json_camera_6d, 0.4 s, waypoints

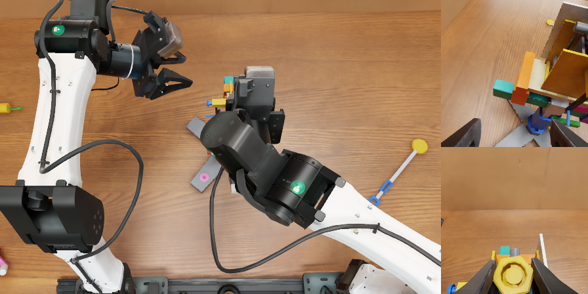R 44 -93 637, -4 -74 67, 100 -3 3, 28. L -72 -143 703, 82 3 57, 25 87 -41, 54. Camera 913, 0 -34 -94
{"right": {"position": [0.044, -0.093, 0.637], "rotation": [0.002, -0.672, -0.740, 0.999, -0.026, 0.026], "gripper": 0.028}, "left": {"position": [-0.072, -0.143, 0.703], "rotation": [0.513, -0.485, -0.708, 0.255, 0.874, -0.415], "gripper": 0.054}}

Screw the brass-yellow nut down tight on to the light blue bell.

{"right": {"position": [0.047, -0.092, 0.640], "rotation": [-0.005, -0.678, -0.735, 1.000, -0.022, 0.013], "gripper": 0.045}, "left": {"position": [-0.072, -0.143, 0.703], "rotation": [0.513, -0.484, -0.709, 0.254, 0.875, -0.413], "gripper": 0.053}}
